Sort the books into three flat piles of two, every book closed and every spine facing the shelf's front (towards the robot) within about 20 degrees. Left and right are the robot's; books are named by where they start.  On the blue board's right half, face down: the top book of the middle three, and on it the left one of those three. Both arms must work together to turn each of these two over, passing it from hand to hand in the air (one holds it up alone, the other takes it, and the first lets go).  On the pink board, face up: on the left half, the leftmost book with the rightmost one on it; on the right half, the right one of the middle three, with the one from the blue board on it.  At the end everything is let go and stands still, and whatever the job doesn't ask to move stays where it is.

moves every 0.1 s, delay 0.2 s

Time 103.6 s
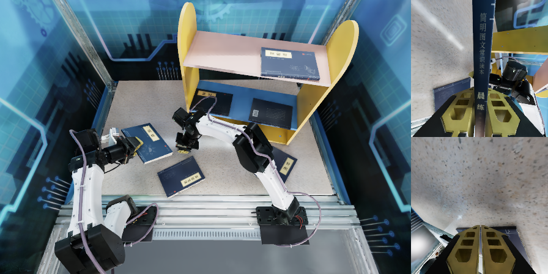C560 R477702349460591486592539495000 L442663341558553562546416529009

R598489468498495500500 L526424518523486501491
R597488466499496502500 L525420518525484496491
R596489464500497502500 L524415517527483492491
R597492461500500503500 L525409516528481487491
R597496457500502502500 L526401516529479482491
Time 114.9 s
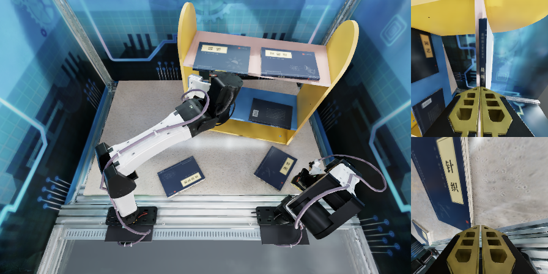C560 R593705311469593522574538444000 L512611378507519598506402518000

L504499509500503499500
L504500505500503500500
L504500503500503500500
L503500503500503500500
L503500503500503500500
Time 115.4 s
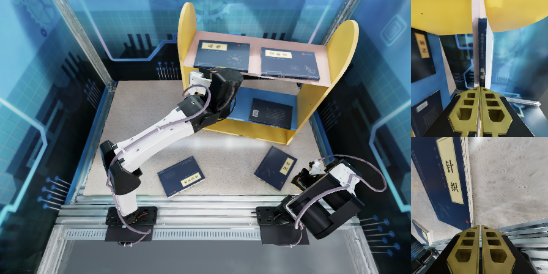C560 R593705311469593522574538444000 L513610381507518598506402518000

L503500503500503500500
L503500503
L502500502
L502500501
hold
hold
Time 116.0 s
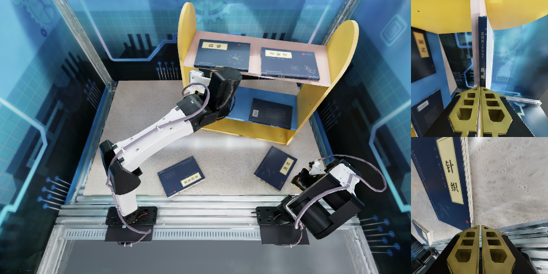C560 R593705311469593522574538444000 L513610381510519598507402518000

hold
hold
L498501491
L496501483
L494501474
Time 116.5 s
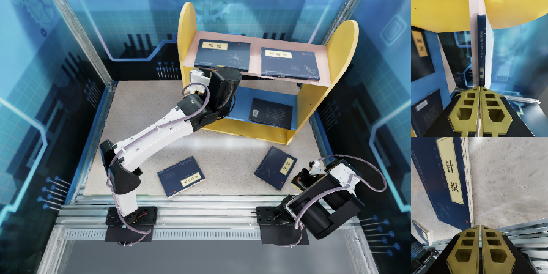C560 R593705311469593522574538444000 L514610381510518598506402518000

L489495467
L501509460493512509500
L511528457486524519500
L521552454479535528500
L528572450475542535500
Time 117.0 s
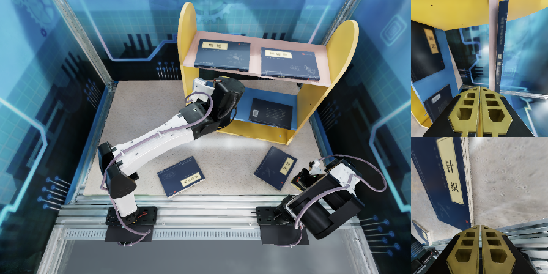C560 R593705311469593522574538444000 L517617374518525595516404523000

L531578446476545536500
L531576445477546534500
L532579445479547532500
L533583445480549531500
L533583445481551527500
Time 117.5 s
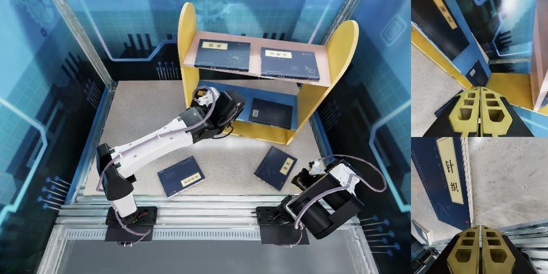C560 R593705311469593522574538444000 L529641359544558568561425524000

L532578444482552523500
L532572444483554517500
L532567445483555513500
L533563448482555505500
L533561450481554500500
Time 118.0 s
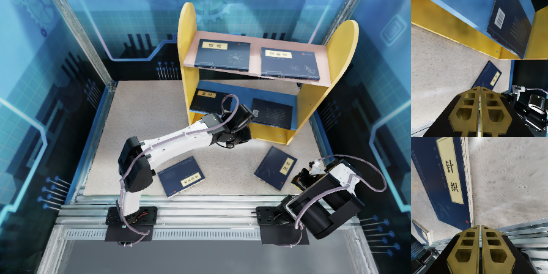C560 R593705311469593522574538444000 L542674344552583522585449492000

L528558463480546495500
L524554478480537492500
L512543497485520495500
L503532508490508499500
L498513503493503501500
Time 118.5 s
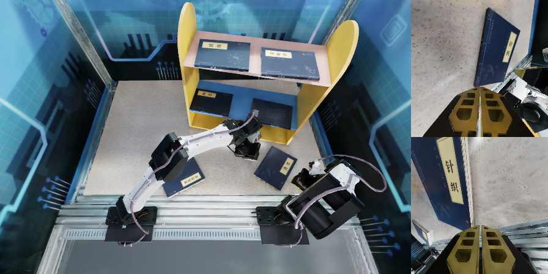C560 R593705311469593522574538444000 L555701336554581477571441462000

L499499496495502501500
L498495490495502501500
L496498488495502502500
L495499488495501503500
L495499489495501503500
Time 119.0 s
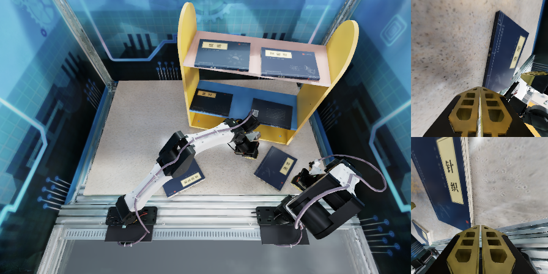C560 R593705311469593522574538444000 L556704340556579475570439462000

L495499490495501503500
L497499492496501502500
L499499495
L500500497
hold
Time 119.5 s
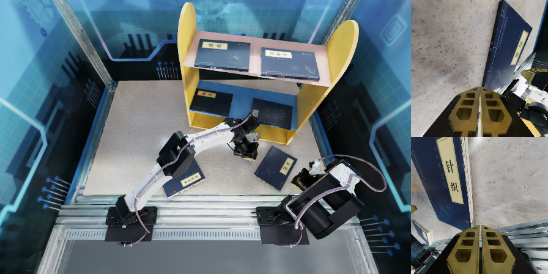C560 R593705311469593522574538444000 L554704338554579471571439464000

hold
hold
R496506503 L504506497
R494511505 L507511493
R493513505 L508512492
R494513506 L509515491
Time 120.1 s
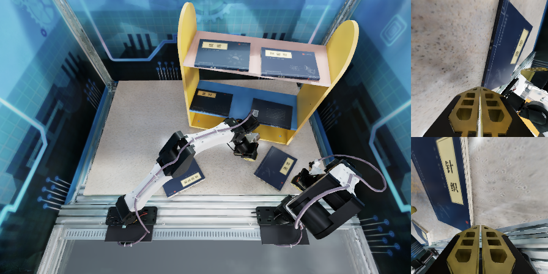C560 R592706311469593522574537444000 L554704337553579471571439464000

R497511507 L508517493
R497510507 L507518495
R498507506 L504517498
R498506505 L504517499
R498507504 L504517499
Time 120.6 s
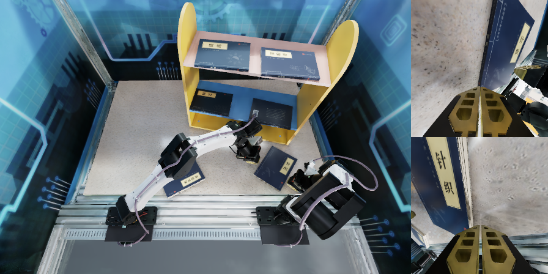C560 R590710312469593521574537444000 L557706334553579470570439464000

R497508504 L505518499
R497508504 L505519498
R498506504 L504516499
R499504503 L503513500
R499504502 L502510501
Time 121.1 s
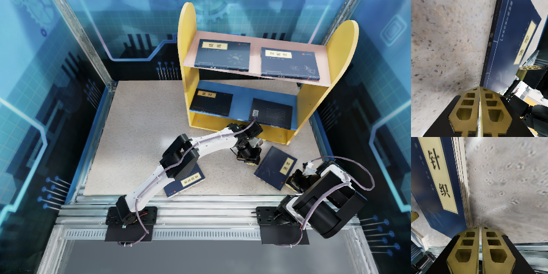C560 R590712313469593522574537444000 L558709333553579469570439464000

R499504502 L502509502
R499504502 L501510502
R499504502 L501510501
R498503501 L500510501
R498503500 L500508501
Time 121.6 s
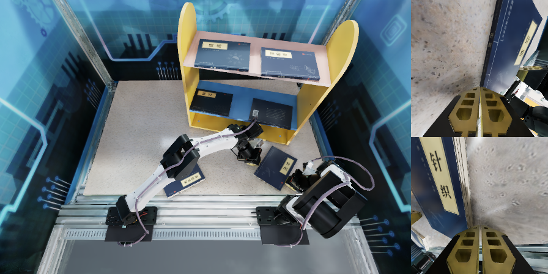C560 R590712314469593522573538444000 L559709333554579470570438464000

R498503500 L500504502
R499503499 L500501502
R499503499
R499503499
R499503499
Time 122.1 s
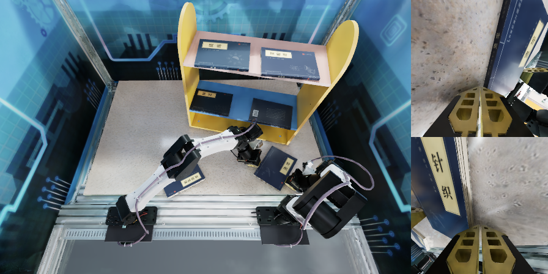C560 R590712314469592522573538444000 L559711333554579471571439464000

R499504499
R499503499 L500501500
R499503499 L500502500
R499503499 L501503500
R499503499 L501504500
R499503499 L501504499
R499503499 L500504499
R499503499 L500504499
R499503499 L500504499
R499504498 L499504499
R499503499 L499504499
R499503499 L499504499
R499503499 L499504499
R499503499 L499504499
R499503499 L499504499
R499503499 L499504499
R499503499 L499504499
R499503499 L499504499
R496500502501500502500 L499504499
R494497505503500504500 L499504499
R491497506505501506500 L500502499
R490497507505501507500 L501500499500500499500
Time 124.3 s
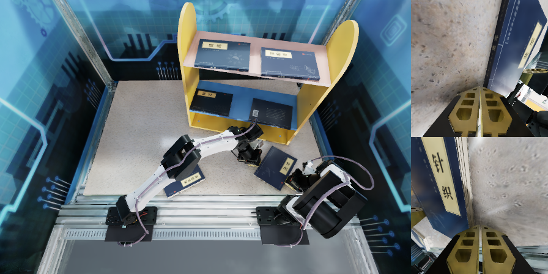C560 R589712314468592523573539444000 L559711333554579472570439464000

R491497507505501506500 L502498498499501499500
R491497506505501506500 L504497496499501498500
R492497506505501506500 L505496495499502497500
R492497506505501506500 L506495494498502496500
R491497506505501506500 L506495494498502496500
R492497506505501505500 L506495494498502496500
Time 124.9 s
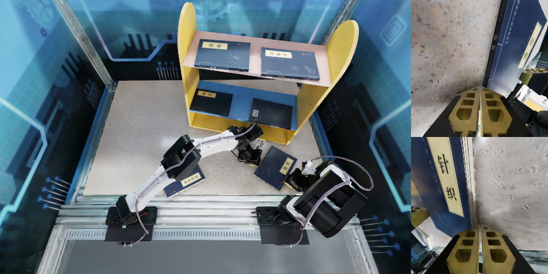C560 R589712315466591525571542444000 L559711333554579472570439464000

R492497506505501505500 L506495494499502496500
R492497506505500505500 L506495494499502496500
R492497506505500505500 L506495494499502496500
R492497506505500505500 L506495494499502497500
R492497506504501505500 L506495494499502497500
R492497506504501505500 L506495494499502497500
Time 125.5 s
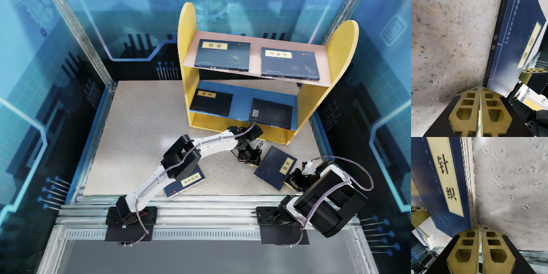C560 R589712315466591525571542444000 L559711333555578471570438464000

R492497506505500505500 L506495494499502497500
R492497506505500505500 L506495494499502497500
R492497506505500505500 L506495494499502497500
R492497506504501505500 L506495494499502497500
R492497506504501505500 L506495494499502497500
R492497506504500505500 L511486489497504494500
R492497506505500505500 L516477483496505492500
R492497506505500505500 L517474483496505491500
R492497506505500505500 L518471483496506490500
R492497506504501505500 L520467483496506489500
R492497506504501505500 L521462483496506488500
R492497506505500505500 L523458482495506486500
R492497506505500505500 L524453482494506484500
R492497506505500505500 L524451482494507483500
R492497506504501505500 L524448481494507481500
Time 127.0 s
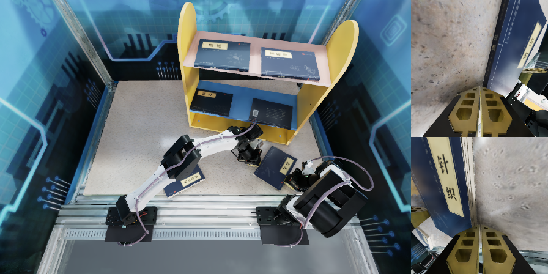C560 R589712315466591525571542444000 L559711333555579471570438465000

R492497506504501505500 L524445481494507480500
R492497506505500505500 L524443480494507479500
R492497506505500505500 L525440480494508478514
R492497506504500505500 L526437480496508477506
R491497506504501505500 L527435480496508476506
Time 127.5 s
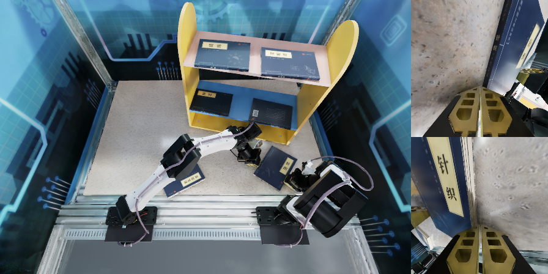C560 R589712315466591525571542444000 L559711334557575468569434469002

R490497506504500506500 L528435477496508475500
R491497505504500506500 L526432478496508474506
R490497505504500506500 L526432477496508474505
R490497505504500506500 L526432477496508474507
R490497505504500506500 L526432476496509474506
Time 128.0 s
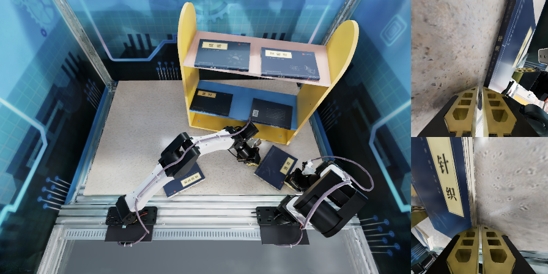C560 R589712315467591526571542444000 L560710334563570466565429474007

R490497505504500506500 L526433475496509474508
R490497505504500506500 L526434474497509475505
R490497505504500506500 L526435474497509475507
R490497505504500506500 L526436473497510475505
R490497505504500506500 L526437472498510475508
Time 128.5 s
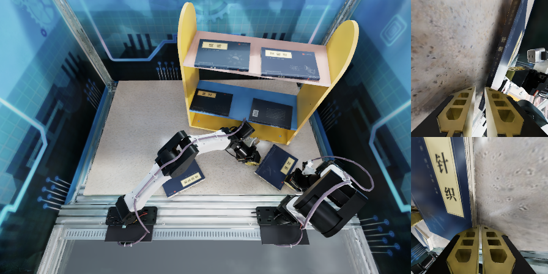C560 R589712315467591526571542444000 L560708334569563465560423480016

R490497505504500506500 L526439472498510475505
R489497505504500506500 L525441472499510476506
R489497505504500506500 L525443471499510476500
R489497505504500506500 L524444471499510477506
R489497505504499506500 L524445471500510477500
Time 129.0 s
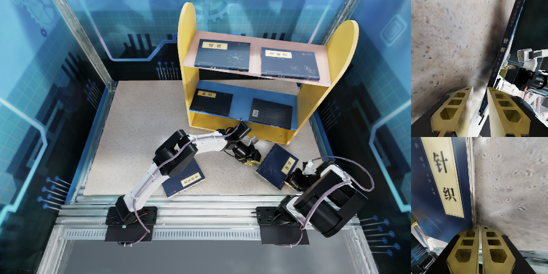C560 R589712315467591526571542444000 L560706335576554463553416486024

R489497505504499506500 L523447470500510478505
R489497505504499506500 L523449470500510479500
R488497505504499506500 L522449470501510480505
R488497505504499506500 L522450471501510480500
R488497505504499506500 L521450471501509480505
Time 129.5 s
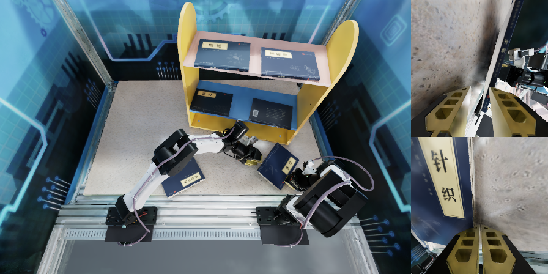C560 R589712316467591526571542443000 L561705335581544461544411491031

R488497505504499506500 L521451471501509480500
R488497504504499506500 L521451471502509480500
R488498504504499506500 L520451471502510480500
R489498504504499506500 L520452472502510480505
R489498503503499506500 L519455472502510481505
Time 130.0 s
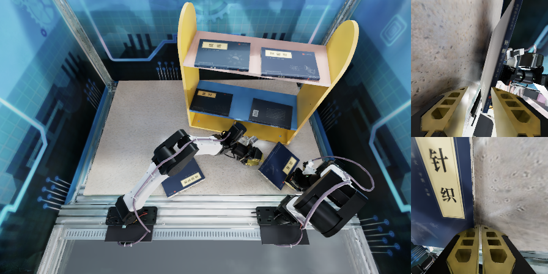C560 R590712316468591526571542443000 L563702334585535461535407494035

R490498503503499505500 L516462472502509484505
R490499502502499505500 L511472474500508487500
R491499501502499504500 L507478478500507491500
R492500501501498503500 L504482482500507494500
R493500500501498503500 L503482485500506495509
